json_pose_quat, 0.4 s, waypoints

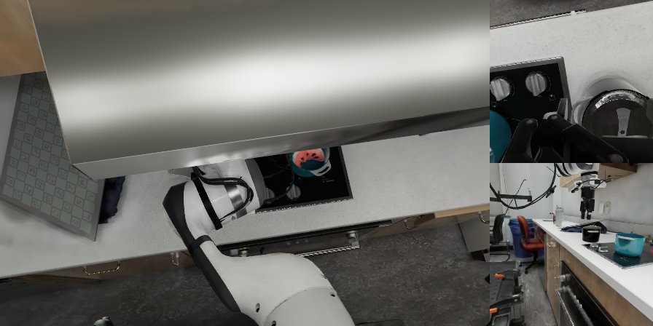R 581 151 133, -4 -1 -100, 14 99 -1, 88. Camera 333 131 1084, 31 -4 -95, -15 -99 -1
{"arm": {"position": [0.581, 0.151, 0.133], "rotation": [0.019, -0.069, -0.997, 0.005], "gripper": 0.088}}

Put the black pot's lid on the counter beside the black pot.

{"arm": {"position": [0.629, 0.176, 0.133], "rotation": [0.002, -0.100, -0.995, -0.001]}}
